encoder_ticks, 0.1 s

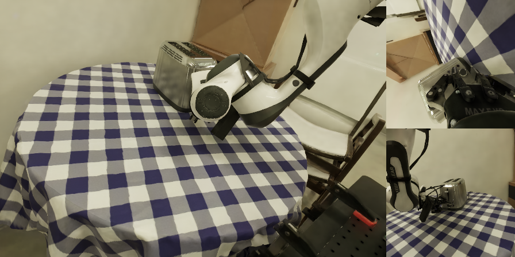R joints -37 60 36 -112 -141 112 77, 668 -118 49, 62 -61 -49, -6 58 -81, 46. Camera 177 417 426, 57 -60 -56, -60 -77 22
1630,2736,2457,769,449,3318,2919,46

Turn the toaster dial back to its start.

1636,2745,2454,777,443,3309,2920,5
